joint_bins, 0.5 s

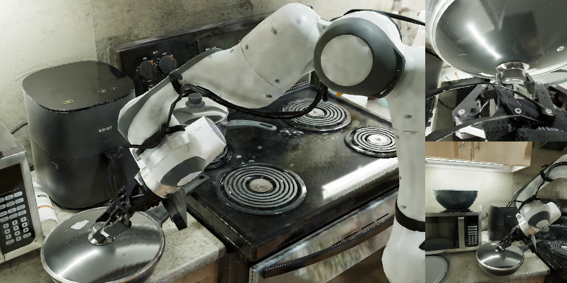R joints -9 22 28 -121 98 167 -124, 633 205 56, 51 52 -68, -71 70 2, 47. Camera -144 716 791, 58 -65 -50, -75 -67 0

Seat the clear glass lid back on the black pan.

128 129 128 130 128 128 128 200
